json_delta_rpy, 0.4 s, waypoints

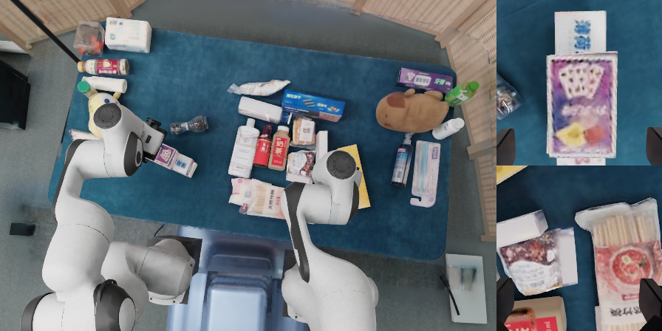R 310 -210 217, 0 0 -100, -98 20 0, 85. L 355 317 213, -2 -10 -99, -96 29 -1, 85. Camera 141 -17 1507, 15 2 -99, 12 -99 0

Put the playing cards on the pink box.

{"right": {"position": {"x": -0.2, "y": -0.1, "z": -0.2}, "rotation": {"roll": 0.1, "pitch": 0.0, "yaw": 0.0}}, "left": {"position": {"x": 0.2, "y": 5.9, "z": 27.9}, "rotation": {"roll": 0.4, "pitch": 0.5, "yaw": 0.1}}}
